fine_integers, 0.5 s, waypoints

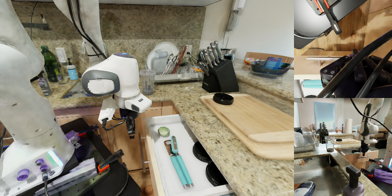R 271 -124 115, 1 0 -100, 56 83 1, 0. Camera 42 -457 512, 62 64 -46, 71 -70 0
27095,-12436,11491,9181,29941,97,47

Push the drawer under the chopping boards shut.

31080,-15307,7539,9166,29307,-237,0
